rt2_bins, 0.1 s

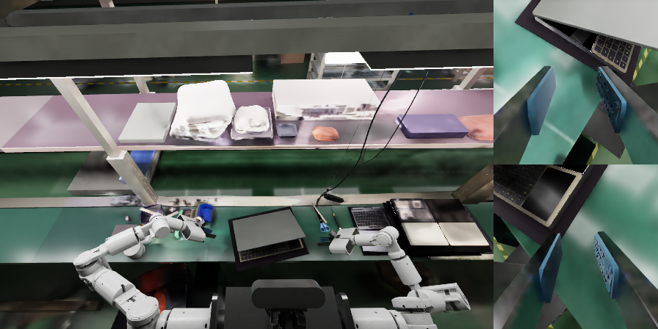R 388 -294 80, 25 60 -76, 72 -64 -26, 29. L 411 288 145, 12 -61 -78, -75 -57 33, 36. Camera -42 73 1251, 64 2 -77, 0 -100 -3

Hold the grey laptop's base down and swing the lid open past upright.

0 127 129 128 129 128 129 188 128 128 127 127 128 128 164
